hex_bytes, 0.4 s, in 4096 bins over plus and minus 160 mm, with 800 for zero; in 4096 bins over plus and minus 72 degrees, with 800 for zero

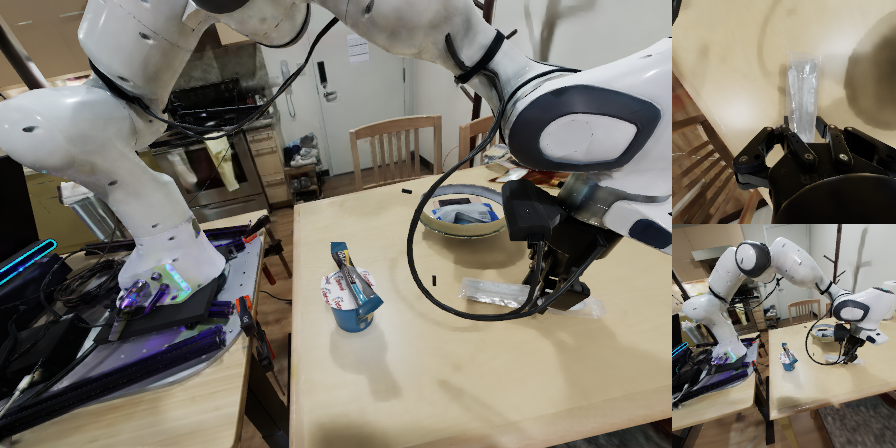R 272 383 293, -17 98 7, 37 0 93, 50. Camera 417, -9 54 84, 99 17 0

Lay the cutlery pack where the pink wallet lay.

7FE806806800800800AF0
